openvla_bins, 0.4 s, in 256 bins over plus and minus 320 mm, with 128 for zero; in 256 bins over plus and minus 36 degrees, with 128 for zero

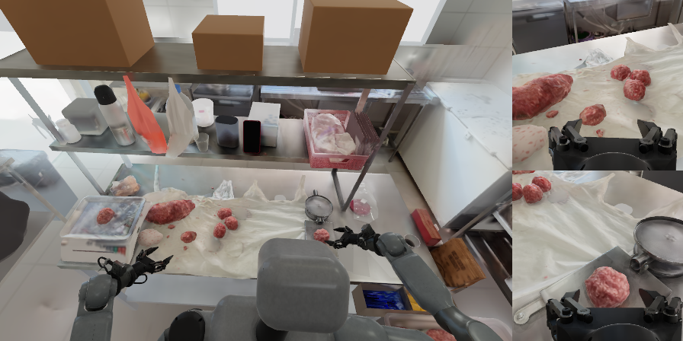R 372 328 1150, -53 13 84, 68 -52 51, 88. L -394 352 984, 36 -13 92, 90 33 -30, 83. Camera 1145, 1 -70 -72

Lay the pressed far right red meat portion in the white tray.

123 131 138 127 128 128 255 128 128 128 128 128 128 239
